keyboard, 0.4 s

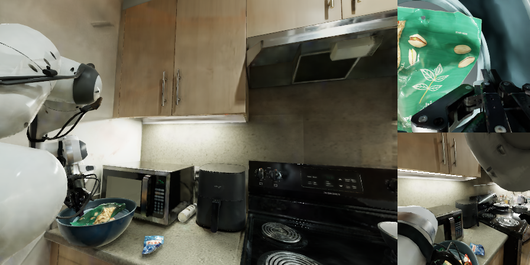R -517 322 734, 25 97 0, -97 25 4, 6. Camera 424, 0 -7 100, 100 -3 0

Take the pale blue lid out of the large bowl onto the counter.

> d56 r54 s37 q2 l2 x5
